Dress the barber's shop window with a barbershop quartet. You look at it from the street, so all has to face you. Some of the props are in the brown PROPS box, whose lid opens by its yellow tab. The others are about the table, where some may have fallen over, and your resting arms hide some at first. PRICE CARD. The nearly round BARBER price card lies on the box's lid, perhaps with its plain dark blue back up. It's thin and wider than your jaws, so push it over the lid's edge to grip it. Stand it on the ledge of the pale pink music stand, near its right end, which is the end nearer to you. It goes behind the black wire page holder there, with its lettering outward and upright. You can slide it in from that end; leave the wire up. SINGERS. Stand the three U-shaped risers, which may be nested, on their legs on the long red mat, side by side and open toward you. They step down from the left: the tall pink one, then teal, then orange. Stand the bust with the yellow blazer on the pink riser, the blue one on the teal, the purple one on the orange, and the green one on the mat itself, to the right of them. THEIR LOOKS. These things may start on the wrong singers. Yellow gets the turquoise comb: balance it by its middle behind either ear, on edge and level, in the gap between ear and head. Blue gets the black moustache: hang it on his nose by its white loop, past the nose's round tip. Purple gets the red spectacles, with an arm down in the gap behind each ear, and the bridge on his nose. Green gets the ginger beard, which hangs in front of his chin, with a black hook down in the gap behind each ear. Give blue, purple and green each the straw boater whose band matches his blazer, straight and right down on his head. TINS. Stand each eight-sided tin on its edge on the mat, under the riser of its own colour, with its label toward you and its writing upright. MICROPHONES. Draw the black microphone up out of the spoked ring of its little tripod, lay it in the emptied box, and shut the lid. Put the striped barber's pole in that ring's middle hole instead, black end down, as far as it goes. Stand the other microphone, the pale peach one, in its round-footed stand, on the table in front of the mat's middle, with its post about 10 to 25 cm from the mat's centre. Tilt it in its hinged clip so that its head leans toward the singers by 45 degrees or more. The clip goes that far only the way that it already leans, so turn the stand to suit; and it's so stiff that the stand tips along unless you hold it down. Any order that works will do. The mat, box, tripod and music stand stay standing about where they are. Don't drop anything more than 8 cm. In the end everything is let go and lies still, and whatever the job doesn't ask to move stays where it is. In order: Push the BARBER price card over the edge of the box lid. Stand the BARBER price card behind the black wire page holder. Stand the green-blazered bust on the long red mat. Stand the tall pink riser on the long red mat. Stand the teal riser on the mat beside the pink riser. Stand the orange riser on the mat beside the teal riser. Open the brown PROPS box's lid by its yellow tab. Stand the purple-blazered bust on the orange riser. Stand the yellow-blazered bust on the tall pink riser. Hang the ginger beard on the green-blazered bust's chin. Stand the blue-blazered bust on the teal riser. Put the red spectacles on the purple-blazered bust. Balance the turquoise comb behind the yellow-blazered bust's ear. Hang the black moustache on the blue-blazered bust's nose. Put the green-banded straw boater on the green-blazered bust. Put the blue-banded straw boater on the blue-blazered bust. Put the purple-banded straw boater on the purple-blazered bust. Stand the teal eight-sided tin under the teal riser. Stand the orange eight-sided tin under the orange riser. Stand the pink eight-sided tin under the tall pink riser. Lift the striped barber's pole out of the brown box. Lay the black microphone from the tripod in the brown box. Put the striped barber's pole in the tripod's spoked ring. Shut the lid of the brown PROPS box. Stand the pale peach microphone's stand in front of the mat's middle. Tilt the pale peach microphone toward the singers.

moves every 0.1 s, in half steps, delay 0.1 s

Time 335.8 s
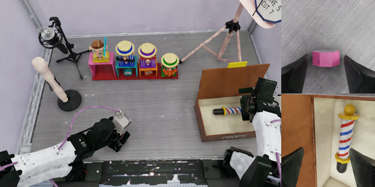C560 R602711362535578553512552415077 L471732336554567551568501427059

hold
hold
hold
hold
R500500500500500500479 L500500500499500502460
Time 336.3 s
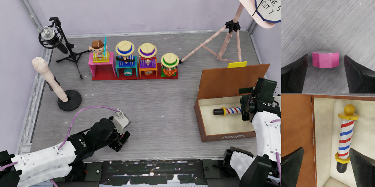C560 R602711362535578553512552415077 L471731336554566551568501427059

R499500502500500500479 L500500500499500502460
R500500500500500500484 L500500500499500502460
L500500500500500500461
L500500500500500500461
L500498500500500500461
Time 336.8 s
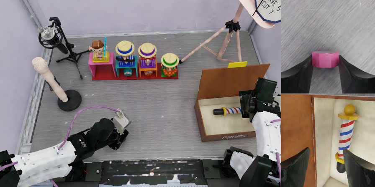C560 R602711362535578553512552415057 L471731336554567551568501427040

hold
R501524503489500505500
R502546504479500510500
R503562507472498513500 L506478506506500492490
R503560509474498514500 L513456513514498483490
R503536514483498510500 L503444538513488485490
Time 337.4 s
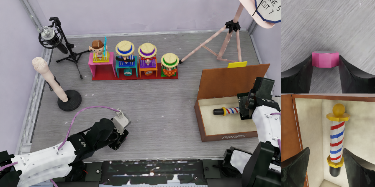C560 R602722360529588538508538408057 L472730337556564553568500427040

R504514519493496507500 L489444560509478489490
R504504522497496505500 L479456568502472497490
R504498519 L476458575497470501490
R501494517 L476458575497472501490
R501486517504496501500 L478464569497474501490
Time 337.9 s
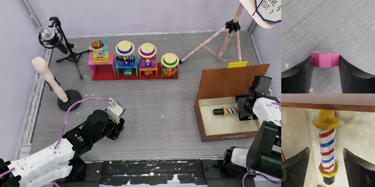C560 R602726360526591532506532405057 L467722349547561564581499441040

R502486518507496500500 L474464571496472502490
R502486518507496500500 L474464571496470502490
R501486517506496499500 L475464570498472503490
R502488516 L473468576499468502490
R502490511 L469474578500464500490
